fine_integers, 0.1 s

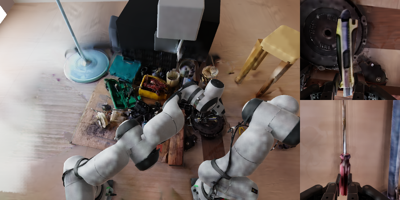R 329 -809 30, -13 -15 -98, -1 -99 15, 16. L 392 -323 163, -8 1 -100, -100 1 8, 31. Camera -101 10 1187, 54 0 -84, -2 -100 -1
32921,-80876,2977,29831,-301,-1992,1568,39218,-32278,16278,21800,-21922,-895,3053

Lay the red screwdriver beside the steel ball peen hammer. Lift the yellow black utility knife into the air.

33515,-81685,1515,29983,-209,-1778,0,39008,-31991,16369,21731,-21888,-964,0
